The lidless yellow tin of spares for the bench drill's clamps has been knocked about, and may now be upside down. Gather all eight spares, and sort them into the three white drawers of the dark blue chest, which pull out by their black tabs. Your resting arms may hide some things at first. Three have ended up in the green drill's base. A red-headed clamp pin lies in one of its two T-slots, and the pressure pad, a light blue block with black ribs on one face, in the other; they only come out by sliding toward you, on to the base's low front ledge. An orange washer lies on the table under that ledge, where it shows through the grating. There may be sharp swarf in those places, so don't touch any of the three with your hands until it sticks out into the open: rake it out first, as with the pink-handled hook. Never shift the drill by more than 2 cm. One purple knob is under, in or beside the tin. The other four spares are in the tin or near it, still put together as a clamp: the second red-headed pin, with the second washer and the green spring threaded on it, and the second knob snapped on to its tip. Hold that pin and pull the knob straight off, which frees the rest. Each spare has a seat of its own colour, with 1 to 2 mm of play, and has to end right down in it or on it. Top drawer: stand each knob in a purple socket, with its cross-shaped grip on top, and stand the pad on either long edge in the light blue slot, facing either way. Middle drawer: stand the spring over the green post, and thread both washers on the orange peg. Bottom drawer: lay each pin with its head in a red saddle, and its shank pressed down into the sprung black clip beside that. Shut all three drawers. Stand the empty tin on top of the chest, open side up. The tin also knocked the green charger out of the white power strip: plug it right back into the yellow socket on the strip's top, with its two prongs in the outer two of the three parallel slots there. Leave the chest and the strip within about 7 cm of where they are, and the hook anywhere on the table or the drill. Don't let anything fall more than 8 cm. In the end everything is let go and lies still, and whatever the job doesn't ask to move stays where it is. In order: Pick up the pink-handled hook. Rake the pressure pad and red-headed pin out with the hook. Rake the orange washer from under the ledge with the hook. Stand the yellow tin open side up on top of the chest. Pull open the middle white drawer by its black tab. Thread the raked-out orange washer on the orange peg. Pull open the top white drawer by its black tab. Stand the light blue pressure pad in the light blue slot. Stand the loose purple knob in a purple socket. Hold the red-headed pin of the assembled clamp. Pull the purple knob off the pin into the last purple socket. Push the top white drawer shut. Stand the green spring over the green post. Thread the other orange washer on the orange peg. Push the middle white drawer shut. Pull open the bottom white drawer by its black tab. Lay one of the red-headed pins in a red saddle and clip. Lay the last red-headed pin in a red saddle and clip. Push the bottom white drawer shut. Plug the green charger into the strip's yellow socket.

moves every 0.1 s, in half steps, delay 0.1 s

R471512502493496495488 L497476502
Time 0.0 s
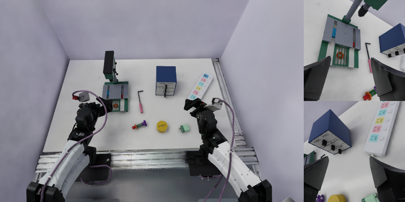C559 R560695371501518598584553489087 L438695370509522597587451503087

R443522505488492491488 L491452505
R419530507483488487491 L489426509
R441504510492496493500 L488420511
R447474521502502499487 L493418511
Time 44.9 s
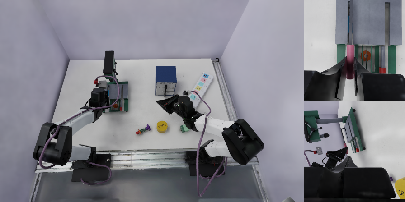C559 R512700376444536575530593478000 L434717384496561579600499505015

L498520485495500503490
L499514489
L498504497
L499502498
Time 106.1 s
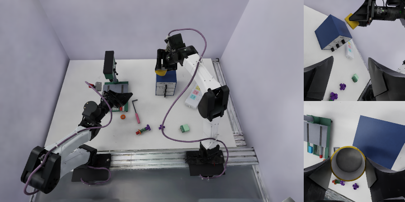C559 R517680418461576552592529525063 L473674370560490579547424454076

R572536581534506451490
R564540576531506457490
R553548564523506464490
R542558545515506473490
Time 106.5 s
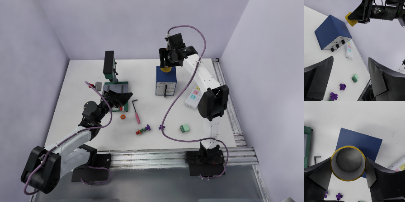C559 R524681426475573564596508527063 L473674370560489579547424454076

R531556535508504482490
R522554527505504488490
R518544524504504491490
R517536522505504493490
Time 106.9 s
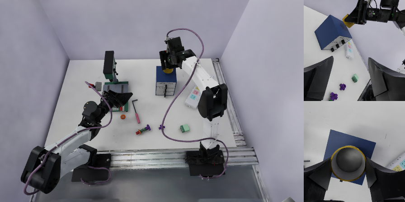C559 R526686428479572566596503527063 L473674370560489579547424454076

R516538521503504494490
R516540516503504494490
R516540516501504495490
R518536515501504495490
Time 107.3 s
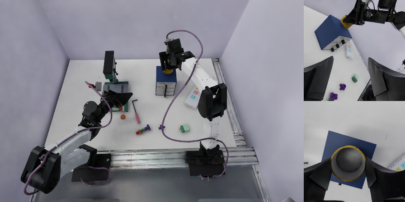C559 R526689428480572566596502527063 L473674370560489579547424454076

R515526514503504494490
R516522516503504494490
R517524513501504495490
R516522512501504495490
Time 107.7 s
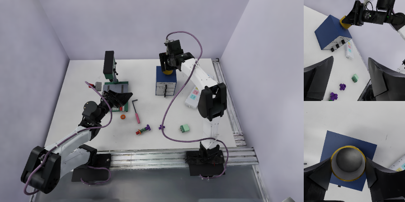C559 R526690428480572567596502527063 L473674370560489579547424454076

R516522512501504495490
R515520510501502495490
R512514509
R506510506
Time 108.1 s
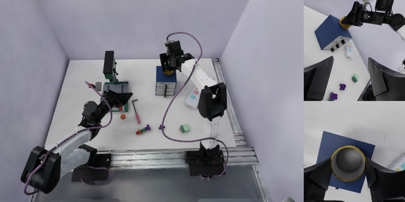C559 R528691429482571568597500526063 L473674370560489579547424454076

R502508503
R498508501
R499508498
R498508497
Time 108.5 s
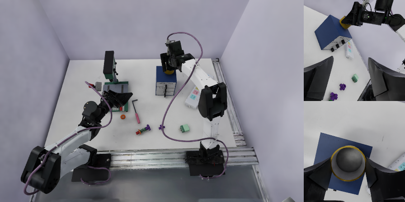C559 R528691430482571568597499526063 L473674370560489579547424454076

R498508497
R498508497
R497506499
R497506499
R497504499
hold
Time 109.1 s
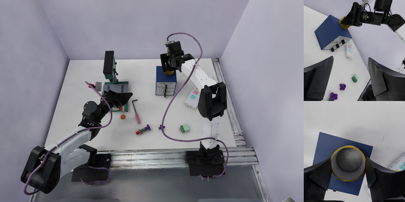C559 R528693430482572568597499526063 L473674370560489579547424454076

hold
R499496498
R499496498
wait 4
R499498498498500501521
R499498498498500501522
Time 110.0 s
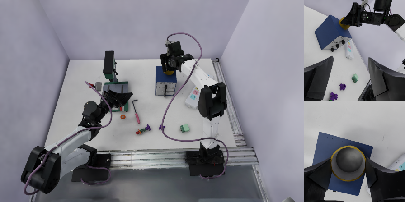C559 R528693430482572568597499526064 L473674370560489579547424454076

R499498498498500501521
hold
hold
hold
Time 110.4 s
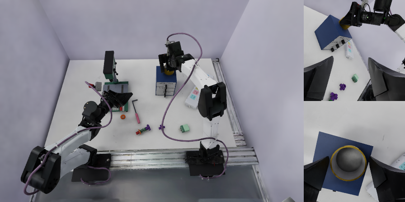C559 R528693430483572567597499526084 L473674370560489579547424454076

R498496501
R498472492
R500450484
R505446456504502500495
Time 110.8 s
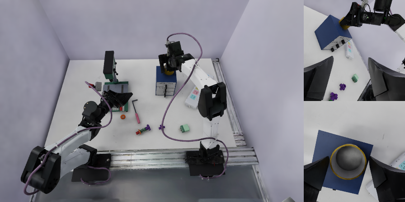C559 R528692429483573566597499526084 L473674370560489579547424454076

R512448429507502501495
R514456420509502500500
R518466411513506499491
R510476416518508499491
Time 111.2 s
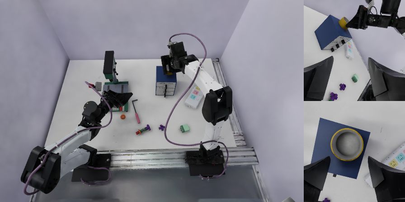C559 R531686420483572567597498526078 L473674370560489579547424454076

R510498409518510499494
R508498433516510500500
R506500441522512502486
R502506443527514503486
